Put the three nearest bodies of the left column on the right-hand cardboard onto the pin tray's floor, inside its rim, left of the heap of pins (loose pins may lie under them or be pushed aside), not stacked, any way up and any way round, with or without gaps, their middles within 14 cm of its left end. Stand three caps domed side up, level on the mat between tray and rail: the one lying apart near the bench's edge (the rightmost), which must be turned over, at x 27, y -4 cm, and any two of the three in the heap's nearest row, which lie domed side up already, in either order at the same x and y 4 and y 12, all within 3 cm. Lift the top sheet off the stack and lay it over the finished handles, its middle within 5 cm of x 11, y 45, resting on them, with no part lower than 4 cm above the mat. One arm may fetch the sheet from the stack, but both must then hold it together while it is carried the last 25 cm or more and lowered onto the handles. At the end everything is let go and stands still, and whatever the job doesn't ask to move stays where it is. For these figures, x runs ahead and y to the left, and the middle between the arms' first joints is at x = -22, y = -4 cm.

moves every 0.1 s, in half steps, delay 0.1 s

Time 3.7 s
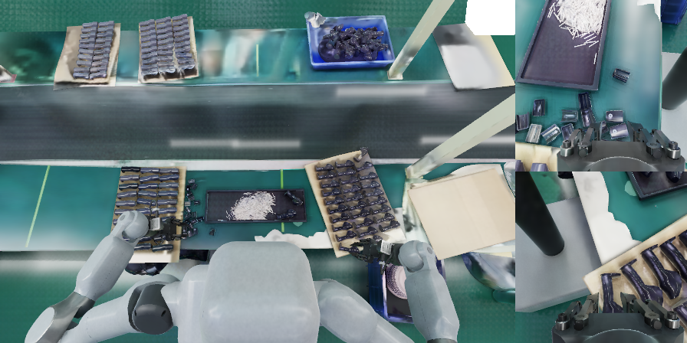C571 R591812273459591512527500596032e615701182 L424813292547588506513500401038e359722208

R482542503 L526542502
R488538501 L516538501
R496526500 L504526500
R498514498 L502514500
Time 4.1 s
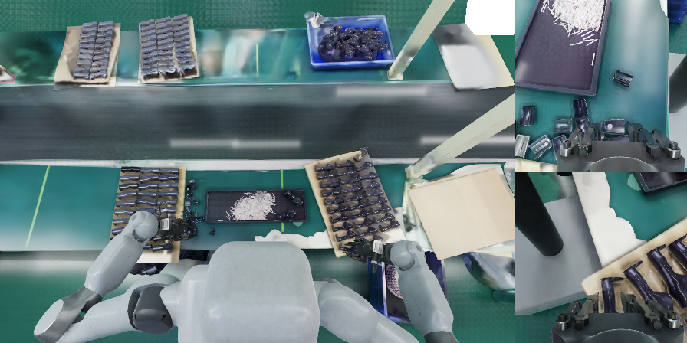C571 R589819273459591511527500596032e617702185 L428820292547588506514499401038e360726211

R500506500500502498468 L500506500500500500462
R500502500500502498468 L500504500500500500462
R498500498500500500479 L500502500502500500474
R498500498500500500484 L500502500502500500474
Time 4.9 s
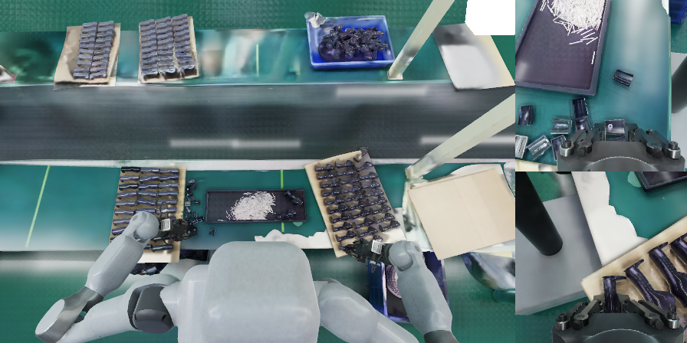C571 R589819273460591511528500596017e616702184 L428820292547588507514500401027e359725210

R500438502 L500436500
R500410500 L500408500
R500438504 L500436506
R502478504 L500478502
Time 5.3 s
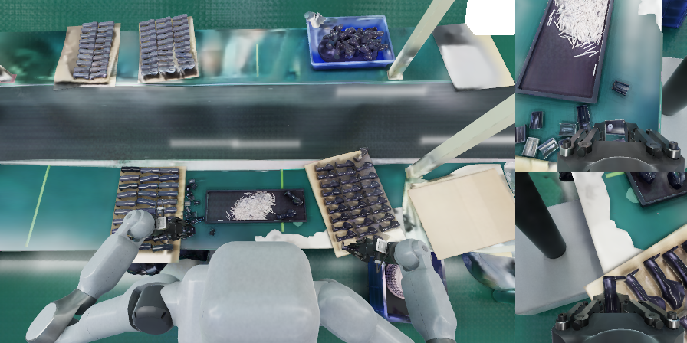C571 R589806274460591512528500596017e614701181 L427807293547588507514501401027e358721210

hold
hold
hold
hold
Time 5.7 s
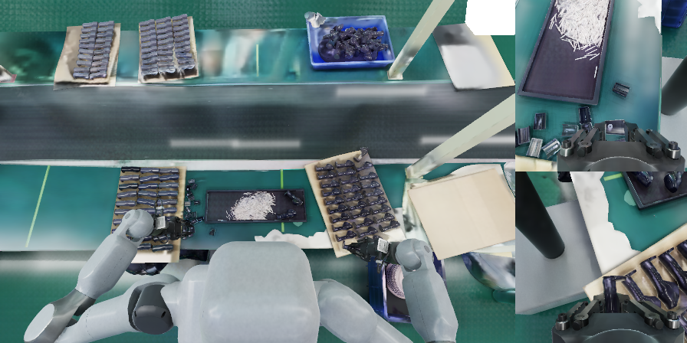C571 R589806273460591512528500596017e614700181 L427807292547588507514500401027e358721209

R474500504 L513488517502494494490
R451500512500496500490 L525478534503488488490
R437500515500494502490 L530474544505486486490
R437500517502494500490 L528474544505486486490
R437500515 L528474544505484486490
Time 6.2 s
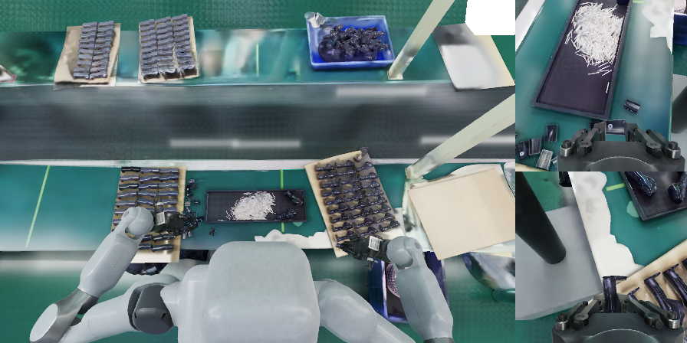C571 R580806275460591511527500596017e615701182 L432803298553584512521501402027e359724210

R435500515500494500490 L526474544505484486490
R437500517500494502490 L528476544505486486490
R437500519502492502490 L528478544505486488490
R437500517502494500490 L528484544503484490490
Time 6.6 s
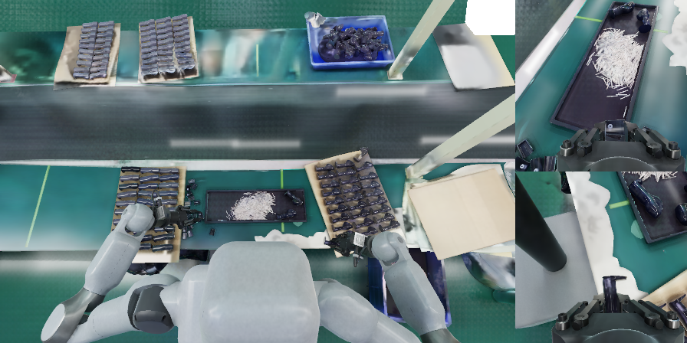C571 R567806279459591510524500597017e619702189 L439797308560577522533501406027e363732211

R435498515500494500490 L528488544501484492490
R433498515500494502490 L530492544500486494490
R435498517502494500490e522512552 L530496544500486496490
R437500515500494500490e523510558 L530502544500486498490e511526531
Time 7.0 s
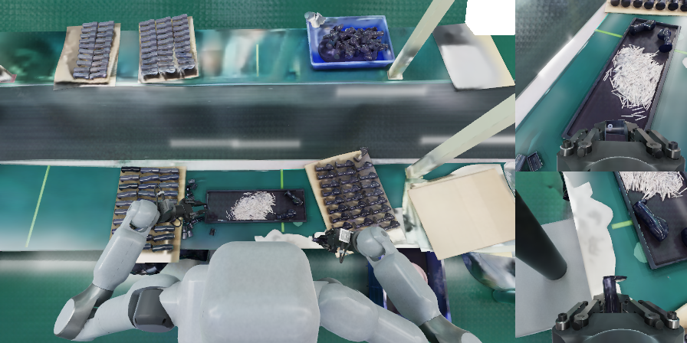C571 R555806281460591509523500597017e623703198 L445795317561574529543500410027e366739215

R435498517500492502490 L529506542500486500490e511526535
R437498517502492500490 L529512542498486502490
R437498515502494500490 L531516542496486502490
R437498513500494500490 L530520544494486504490
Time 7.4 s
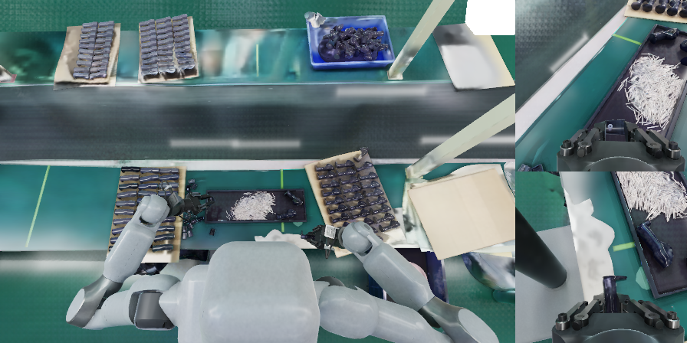C571 R543806285459591508520500598017e628701214 L452796326558574534553498415027e365739226

R439500515500492500490 L515530537493488513490e433380634
R441500515502490498490 L519534535493488513490e468410627
R445500513502490496490 L521532540493486513490
R448502508500488496490 L522530542493486513490
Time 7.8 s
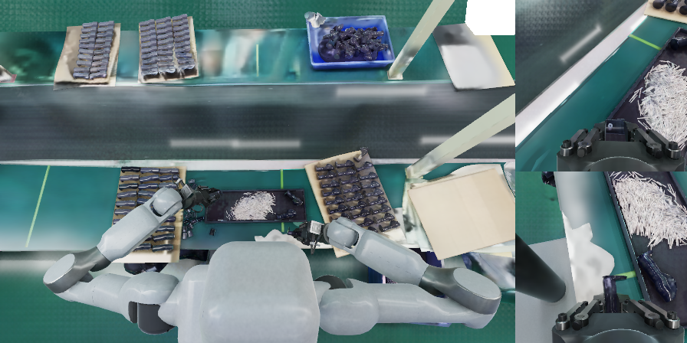C571 R531806288457590509520500598017e630693236 L456800333551578536560497420027e358724246

R448506502498488496490 L526528544493488513490
R444506507500492496490 L524528544495488510490
R441506509500492498490 L522528544495488510490
R438504507500492500490e445486609 L521532540495488510490e537488581
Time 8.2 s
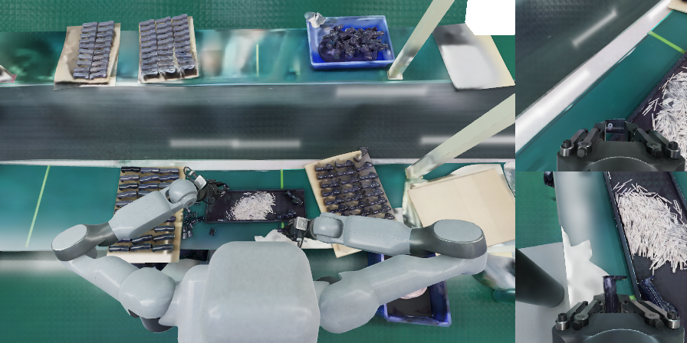C571 R519806291458591506515500599017e622682268 L463806342541584536569497428027e363719268

R439504511500492500490e440486601 L522530542495488510490
R441502511500492498490 L519534541497490508490
R439502515500494500490 L519538541496492506490
R437502513500494500490 L517542535496492504490e540502551
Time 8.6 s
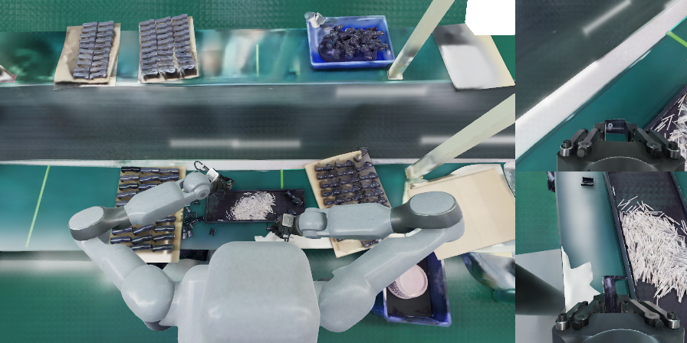C571 R507806293458591505512501599017e611681285 L468813350534587536574499433027e370719281

R439502515502494500490e430492576 L513542535496492506490e540496551
R437502515502494500490e424488574 L504536526498494506490
R441502515502492498490 L501532516
R437500517502494500490 L494522504500498502514
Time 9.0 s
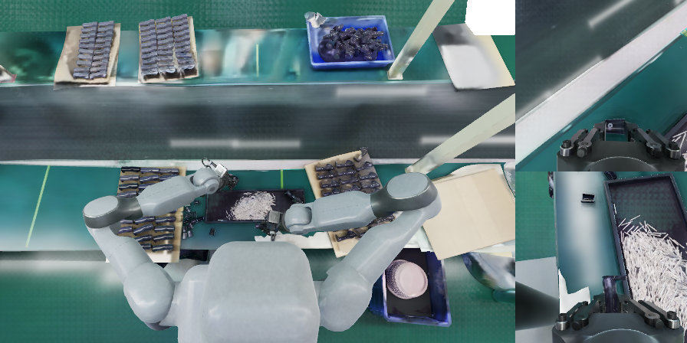C571 R497806296458591504510501599017e601680296 L471819354531588536576500436027e376719288

R437502515502494500490 L496512500500500500513e506470522
R437502515e424490550 L491482493500500500511e493450517
R437502515500494500490e420484549 L479458488
R439500519502492500490 L464460481498492502489
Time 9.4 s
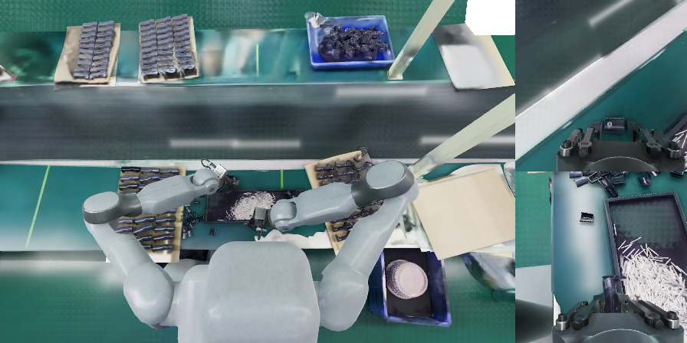C571 R483807299458591502507501600017e587681306 L469817353530588536577499436038e375714289

R437500519 L452478478496484500489
R435500515502496500490e426492532 L446484480496480500492e472464480
R435502515e422486530 L446484480494480502500e475458484
R437500519502494500490 L444484480494482502500
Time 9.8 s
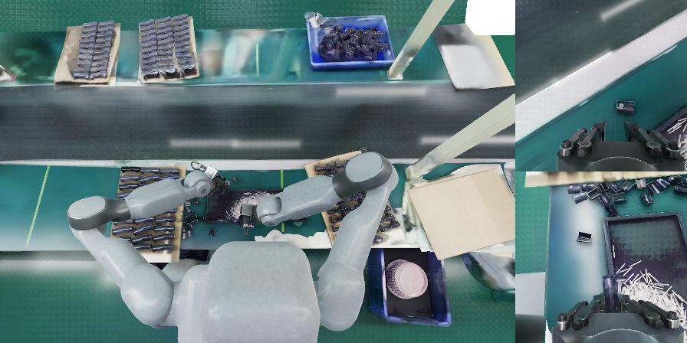C571 R471807302458591501505501600017e574680313 L459813348525590536585498447028e369709284

R437500519502494500490 L444484480494480502500
R437500517 L442486479494478502500
R435500513500496500490 L448482480496480500500e476468474
R437502513500494500490 L450484478496480500500e478466474
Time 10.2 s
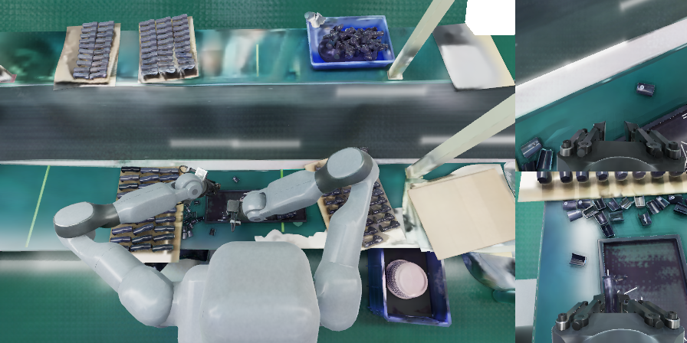C571 R461807305458591501503500600017e564680316 L449811344520592535591496459028e365705278

R439504515 L450486474494482502500
R449518512 L455490470494480502500
R457530510500498500490 L457492467494480502500
R468544505 L465492463494482500500
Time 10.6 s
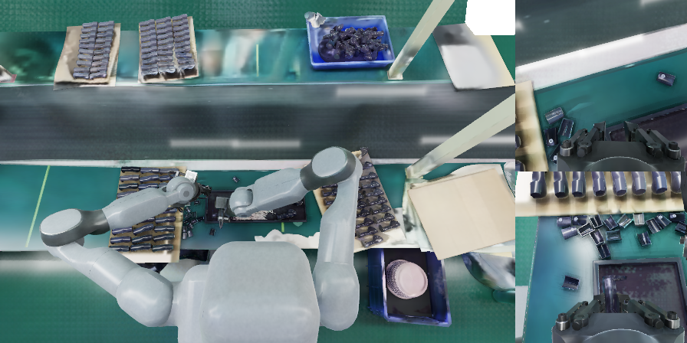C571 R450810308458591500501500600017e554684318 L438808338513594533596496474028e360701272

R474550504 L467492463494480500500
R488548501 L471494458496480500500e486486471
R494540498e498542500 L474496456496482500500e486490471
R498522500500498500515e508532499 L476500448494482502500
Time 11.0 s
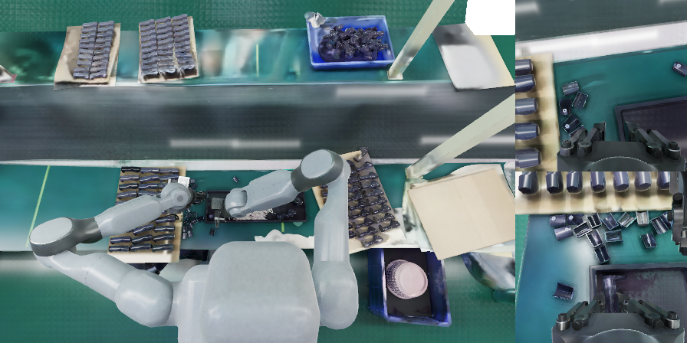C571 R447818309459591500500500600017e550690319 L432807330508595531599495488028e357699265

R498508498500500502515 L480500447494482502500
R500478502500500502513 L485502441494482500500
R500452502 L487504439492482501500
R498434504 L489504435492482501500
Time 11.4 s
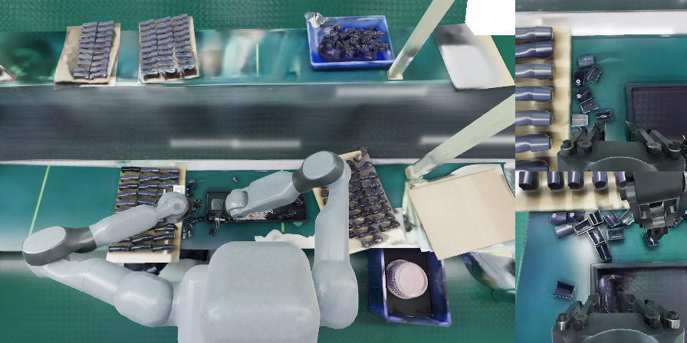C571 R447816308458591499500501600030e551691319 L428807319503596527600496502028e354698259

R498434504 L489504439494482500500
R498458504 L487506435494482500500
R498484504 L487504437494482500500
L489504435492482503500
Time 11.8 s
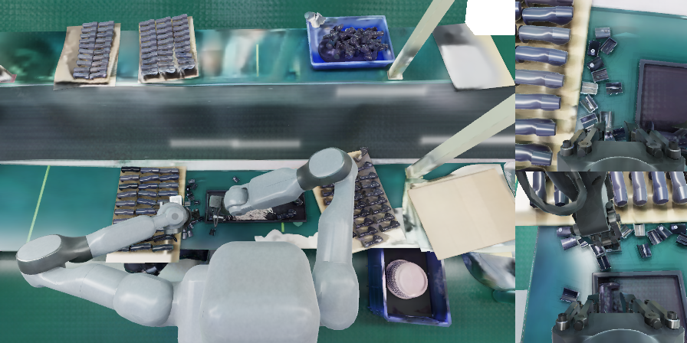C571 R446807308457590500499500600030e553685318 L426808307500597524599497515028e353698253

Re488484501 L489504435492482503500
Re486484501 L491504441494484500500e493506464
L490504449494486500500e493506466
L493502462496488500500
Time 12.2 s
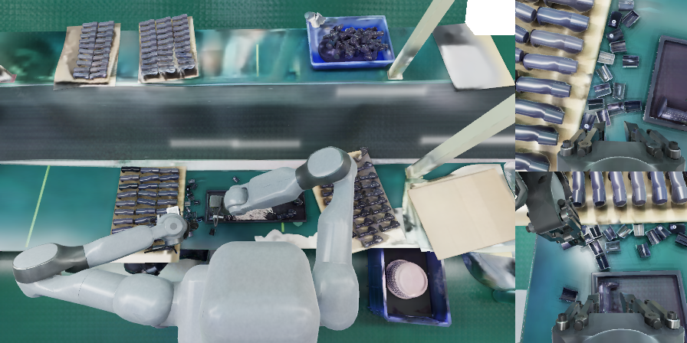C571 R446807309458591500500500600030e553684318 L424808296496598520596499527028e351698248

L494500480498492500500
L495502482498494500500
L494502480498494500500
L494502476498494502500
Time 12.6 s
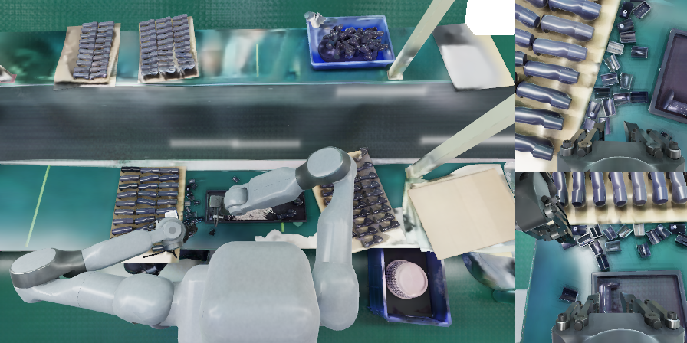C571 R446807308458591500499500600030e552684318 L423808292496598518595498531028e351698245

L494502480
L497502484498496500500
L495502486
L495502488498496500500
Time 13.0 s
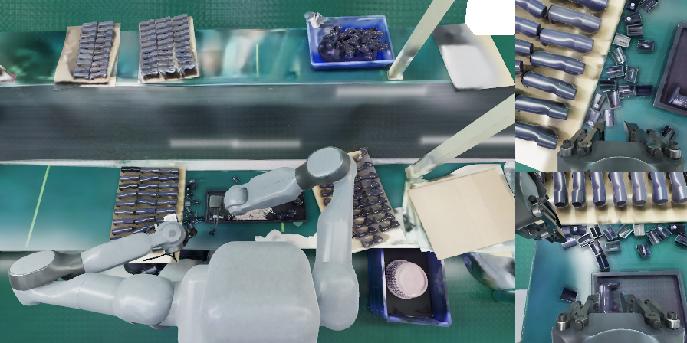C571 R446807308458591500500500600030e552684318 L422809289495598518594499534028e351698244

L497502488
L497502488498496500500
L495502490
L496500494
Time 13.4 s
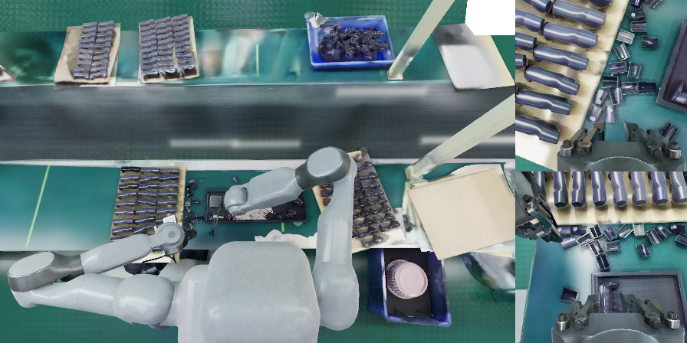C571 R446807308458591500500500600030e552684318 L422809288494598517593499536028e350698243

L498500496
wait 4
R498498502e502502500
R495492508498502506500e518508499
R491482519495504514500e542518497
R492474531494506523500e567528491
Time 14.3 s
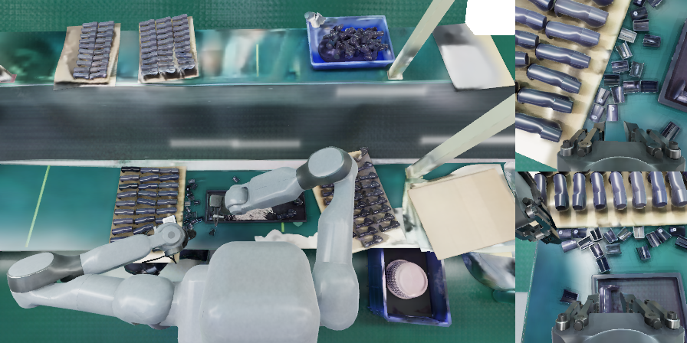C571 R445805309453588498500502600030e557686318 L422809287494598516593500536028e350698243

R498466544494508529500e587536483
R512462553494510531500e604544473
R531458564497510532500e619550460
R552458572501510534500e630552445
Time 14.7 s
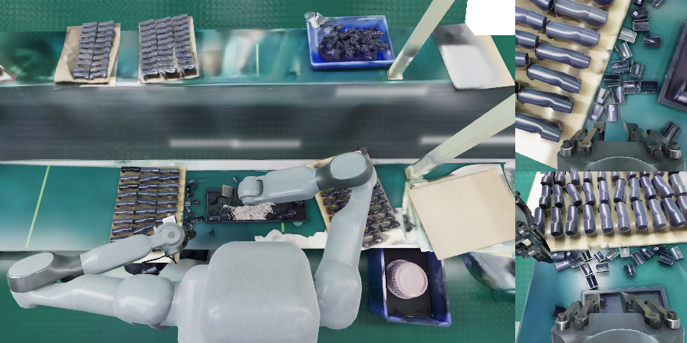C571 R445797317435576497501505600030e575693312 L422809287494598516593500536028e350698243

R578464576503510532500e635550429
R610474573506508528500e637548411
R640484567510506521500e636540393
R669500553513506513500e630532375
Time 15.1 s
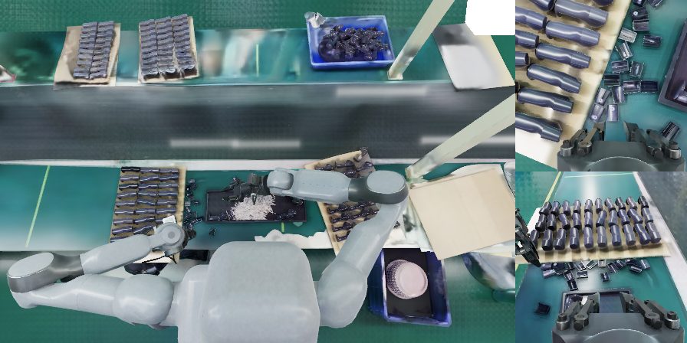C571 R463790329421561500501501600030e599701297 L422809287494598516593500536028e350698243

R693514532514504505500e621520360
R715530507514500497500e608506349
R731542483515498489500e592492344
R744552460512498479500e577478341
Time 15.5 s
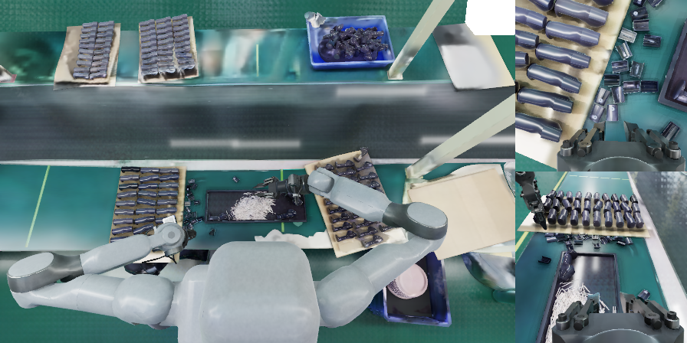C571 R496793330420560503497490600030e618703274 L422809287494598516593500536028e350698243

R749556434508496471500e559466343
R748552416503494468500e542458350
R741546400499492464500e527450361
R730536391497492462500e514446374
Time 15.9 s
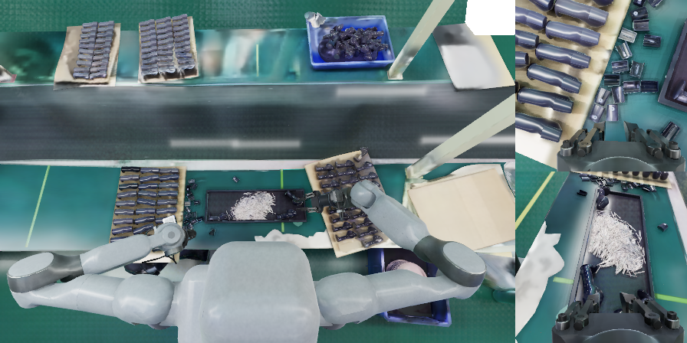C571 R549804312435576500485487598030e629696243 L422809287494598516593500536028e350698243

R710524389493492464500e505446391
R682512395491494467500e497450410
R649502414492496471500e494456428
R611496431492496479500e494466448
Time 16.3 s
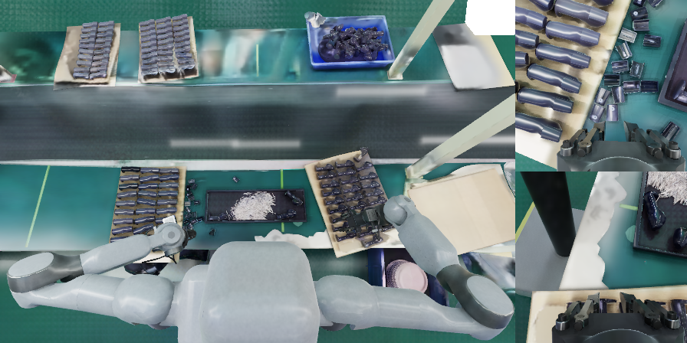C571 R585808291454589492476497597030e630688225 L422809287494598516593500536028e350698243

R565496459495498488500e495478468
R531498483e497490486
R512500497
R506500500
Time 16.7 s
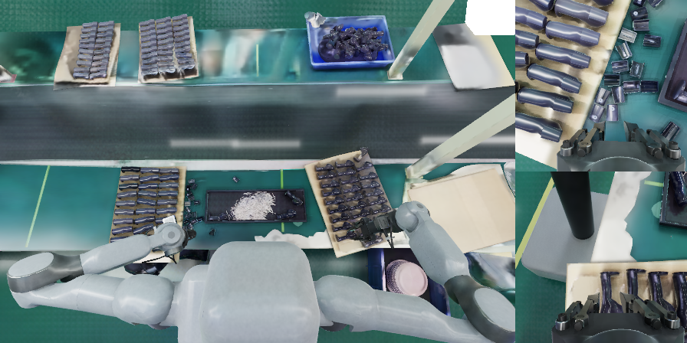C571 R592807286459590489475500597030e630684220 L422809287494598516593500536028e350698243

R504500500
R504500500
R504500500
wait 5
R490518497 L498518504
R479536492 L496534506
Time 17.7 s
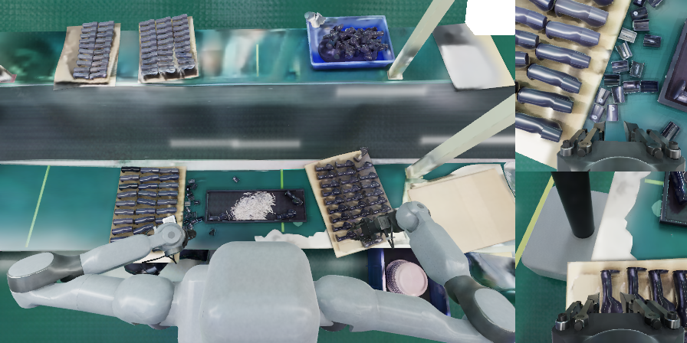C571 R593808286459591490476500597030e630684221 L422810287494598516593499536028e351698244

R469544486500502500500 L495544508
R469544486 L495544510
R479540488 L495540508
R487536491 L496536504
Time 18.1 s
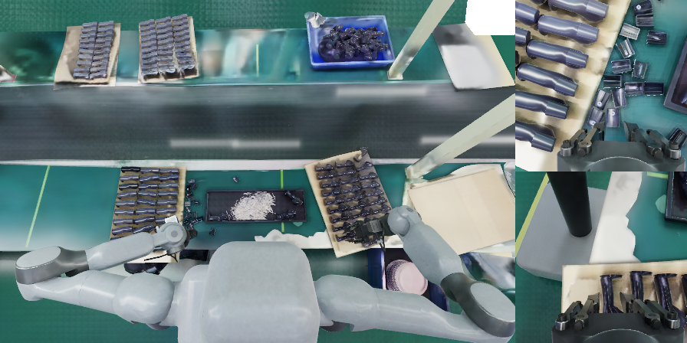C571 R588816285460591491477499597030e630685223 L421818289494599516593499536028e351700247

R496524496 L498524502
R496514498 L500514502
R498506500500500500469 L500506502500502500473
R500504500500500500469 L500502502500502500473
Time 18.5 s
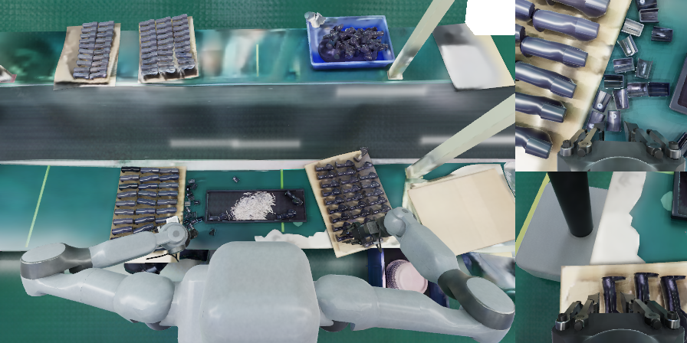C571 R587819284459591490476500597026e630687225 L421821289494599516593500537023e352702249

R500502500500500502479 L500502502500502500482
R500502500500502502484 L500502502500502500482
R500502500500502500484 L500502502500502500482
R500502500500500500484
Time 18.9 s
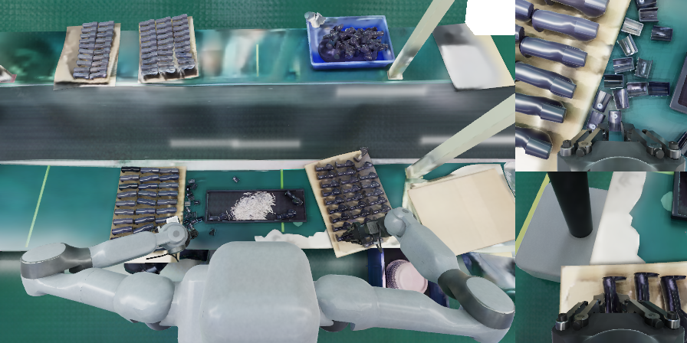C571 R587819284459591491477500597017e630686225 L421821289494599516593500536019e352702249

R500486498 L502486502
R500472498 L502472502
R498436504 L502436502
R499408508 L502408504
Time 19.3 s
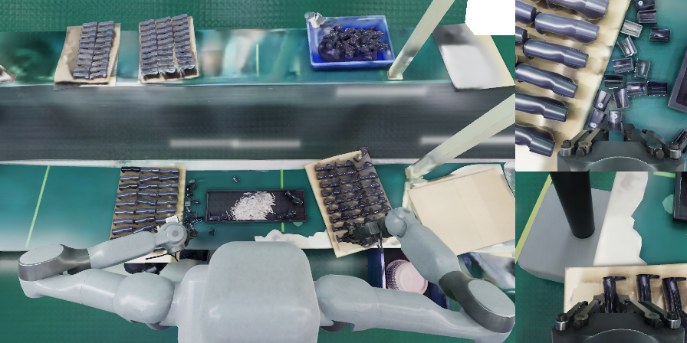C571 R587814283459591489476501597017e630685223 L420816288493599515593501536019e351700247

R501434510 L505436508
R503474510 L507476507
R500496502
R498496502
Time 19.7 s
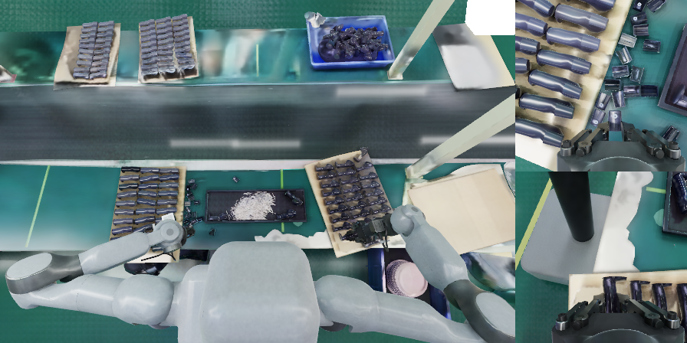C571 R587806284459591490476500597017e629683218 L421808289494599516594500535019e350697242

R498496502
R498496502
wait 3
R474500506500502500490 L508500521500504500490
R453500512 L518502543500508500490
R435500517500502502490 L523502558502512500490
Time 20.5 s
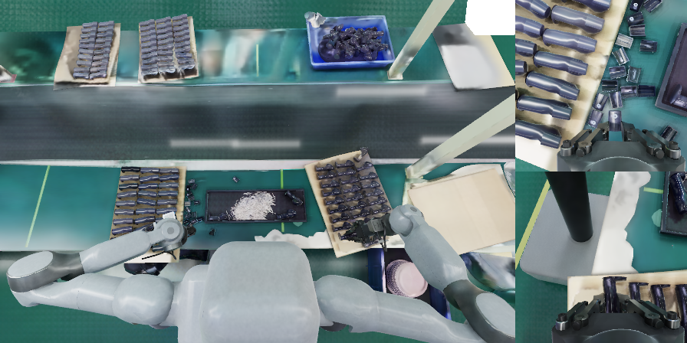C571 R584806285459591491478500598017e629683218 L423807292495599516595500532019e351698246

R435500517 L521502557502512502490
R435500515 L519502557502512502490
R435500517500500502490 L521502557500512500490
R435500517500502502490 L521502557500510500490
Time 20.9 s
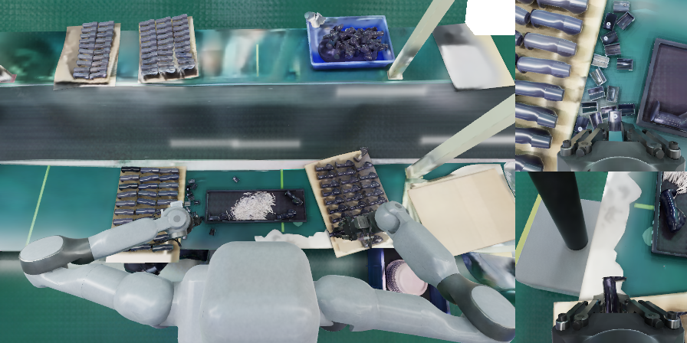C571 R573806287459591491480501598017e630685222 L427808302496599516597500524019e353701255

R435500517 L521502559502510500490
R435500515502500500490 L521504557502510500490e517518539
R433500515502502500490 L521502557500510500490e519520539
R433498515 L520504553500512500490
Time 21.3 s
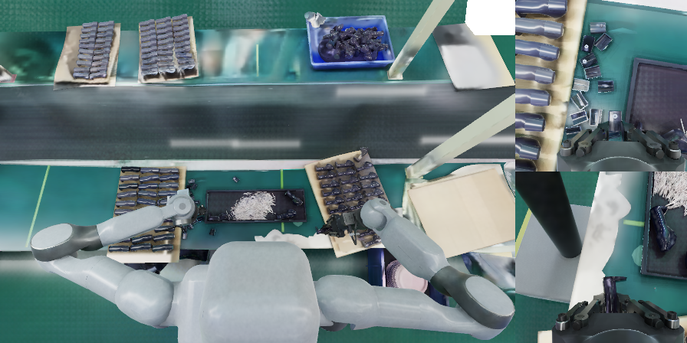C571 R560806291460591492483500598017e631689229 L432808314498599517599500516019e357703265

R435498515 L520504555502512500490
R435500517500500502490 L521504557500510500490
R433500515 L523502558500510500490
R433500515500502502490 L521502559502510500490
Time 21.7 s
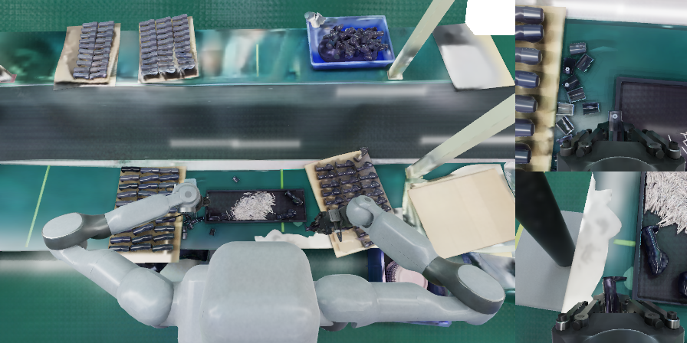C571 R550806293459591493484501599017e631693235 L436808323499599517600500508019e361705272

R433498515 L521502557502510500490
R435498515 L523502556500512500490
R433498515502500502490 L523502556500512500490
R433500515 L521502557502510500490
